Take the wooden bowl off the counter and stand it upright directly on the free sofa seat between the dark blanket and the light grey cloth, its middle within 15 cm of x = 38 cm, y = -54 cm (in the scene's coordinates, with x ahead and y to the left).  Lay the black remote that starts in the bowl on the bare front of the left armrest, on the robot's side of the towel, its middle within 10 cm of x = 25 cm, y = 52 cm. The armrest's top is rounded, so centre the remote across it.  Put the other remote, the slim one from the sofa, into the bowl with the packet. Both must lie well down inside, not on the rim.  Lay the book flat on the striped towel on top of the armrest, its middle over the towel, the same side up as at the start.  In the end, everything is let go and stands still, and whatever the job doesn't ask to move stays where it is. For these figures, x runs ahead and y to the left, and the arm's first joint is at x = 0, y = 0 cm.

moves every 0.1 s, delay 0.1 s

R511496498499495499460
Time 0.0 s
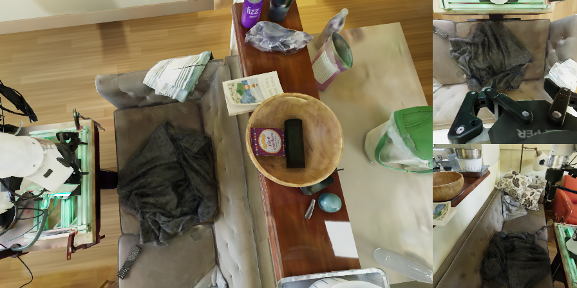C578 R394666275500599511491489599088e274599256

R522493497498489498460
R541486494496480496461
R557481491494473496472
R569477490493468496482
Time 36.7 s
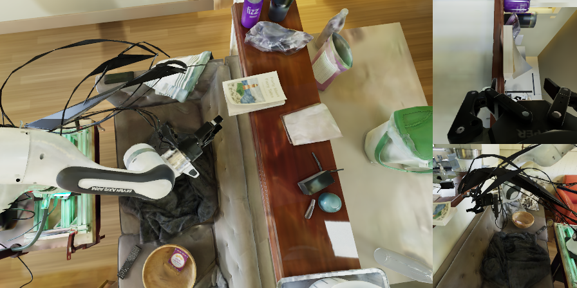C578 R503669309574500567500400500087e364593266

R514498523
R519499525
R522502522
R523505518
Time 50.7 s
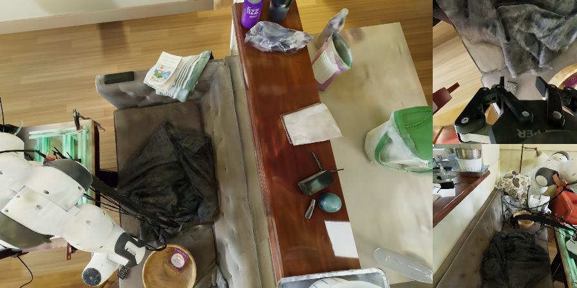C578 R388789183499600509595504468062e395631243

R463551417489511506500
R466547427490509505500
R469543435491508505500
R476536448492506504500
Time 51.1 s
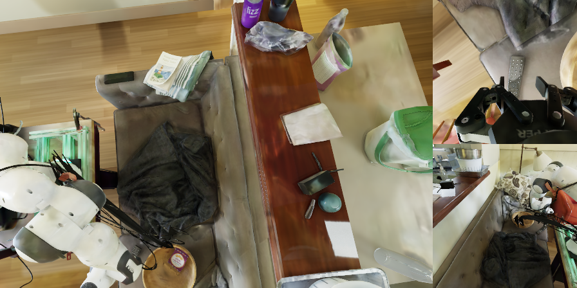C578 R377800162495600503590505456062e396646232

R481531457493504503500
R488523471495502503500
R492517481496500502500
R494513488496499502500
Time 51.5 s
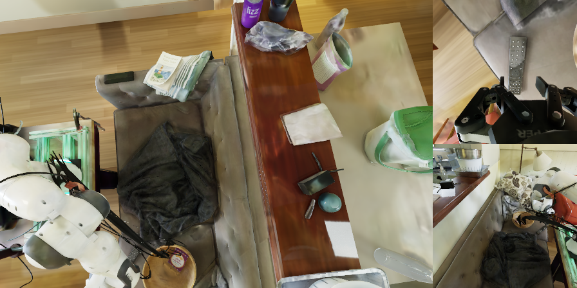C578 R373806151494600500587505452062e395655226

R495510492497499502500
R494509494497499502500
R494509494497499502500
R494508495498499502500
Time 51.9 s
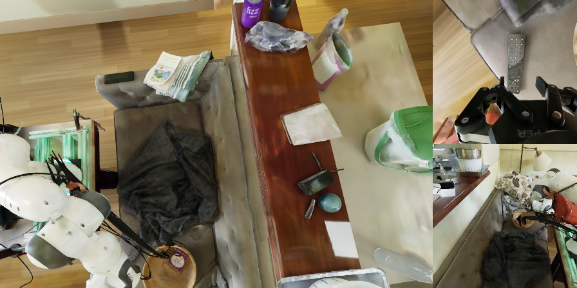C578 R373807150493600498587505452062e395656225

R496507497
R498505499
R500502500
hold
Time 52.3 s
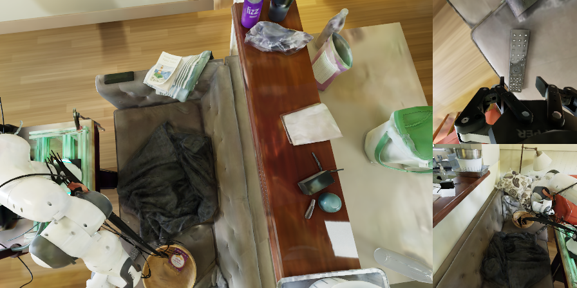C578 R371809149491600497588506452062e395659225

R502498500
R502498500
R501498501
R501498502
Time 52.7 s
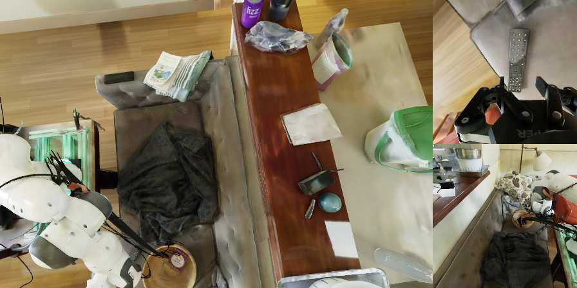C578 R371809148491600497588506452062e395659224

R500498502
R500498502
R500498502
R500498502
R501515503499501498500
R502531504499503497500
R502544503498503497500
R499553498498501498500
R496553494
